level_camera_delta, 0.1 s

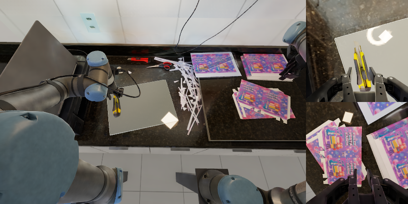R 710 597 453, 0 100 -1, 44 1 90, 28. L -228 711 376, -1 100 -2, 100 1 -3, 47. Camera 771, 0 90 44, 100 0 0

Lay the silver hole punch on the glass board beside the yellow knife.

R500500500 L486495565496539502497
